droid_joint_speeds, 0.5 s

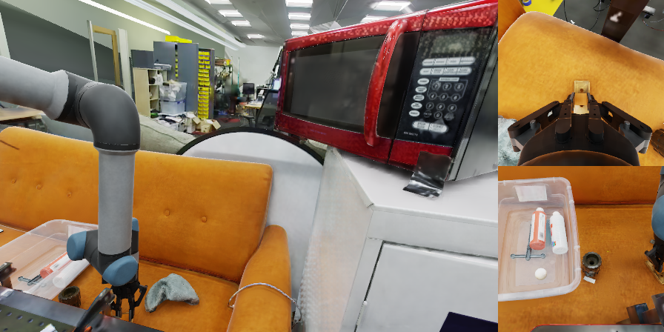R joints -205 20 78 -171 -108 -227, 370 -108 48, -37 -17 -91, -42 91 0, 24. Camera -121 -559 788, 93 17 -34, 21 -98 8

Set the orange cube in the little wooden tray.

[0.00, 0.01, 0.00, -0.02, 0.00, 0.00, 0.54]
